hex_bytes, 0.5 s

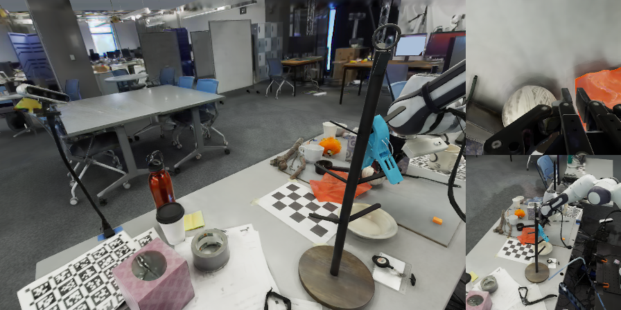R 483 455 696, -11 98 15, -95 -5 -30, 12. Camera 541, -3 44 90, 100 7 0

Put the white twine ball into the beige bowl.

58B53A824940739DF1287
